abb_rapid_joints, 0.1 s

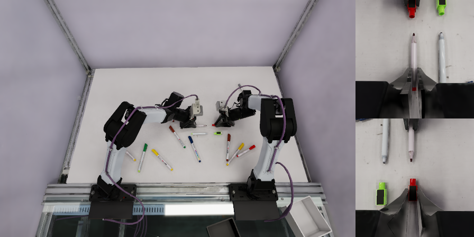R joints 0 117 67 -42 -58 -92, 338 -180 20, -1 85 -53, 100 2 0, 13. L joints -37 124 73 3 42 35, 334 -67 19, 0 -83 -55, -100 -1 2, 8. Camera -171 6 960, 50 1 -87, 0 -100 -2
T_ROB_R: MoveAbsJ [0.1,116.9,66.9,-42.0,-58.0,-92.3], vmax, fine, tool0;
T_ROB_R: g_MoveTo 12.5;
T_ROB_L: MoveAbsJ [-37.1,123.9,73.0,2.7,42.1,34.8], vmax, fine, tool0;
T_ROB_L: g_MoveTo 7.8;

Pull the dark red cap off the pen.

T_ROB_R: MoveAbsJ [0.0,117.3,67.3,-43.7,-57.5,-92.5], vmax, fine, tool0;
T_ROB_R: g_MoveTo 39.3;
T_ROB_L: g_MoveTo 34.9;
